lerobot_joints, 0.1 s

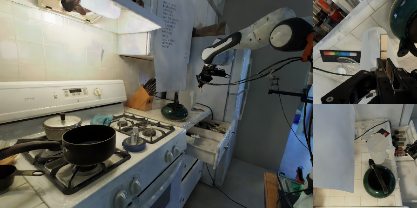R joints -9 18 -32 -94 13 138 -1, 607 -462 457, 37 -31 -88, 68 74 2, 9. Camera 259 671 544, 53 -82 -22, -83 -55 8
{"j1.pos": -9.0, "j2.pos": 18.3, "j3.pos": -32.1, "j4.pos": -94.0, "j5.pos": 13.0, "j6.pos": 138.4, "j7.pos": -1.1, "grip.pos": 10}

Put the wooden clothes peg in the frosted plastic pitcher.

{"j1.pos": -13.6, "j2.pos": 26.6, "j3.pos": -28.8, "j4.pos": -84.2, "j5.pos": 18.7, "j6.pos": 142.4, "j7.pos": -6.6, "grip.pos": 0}
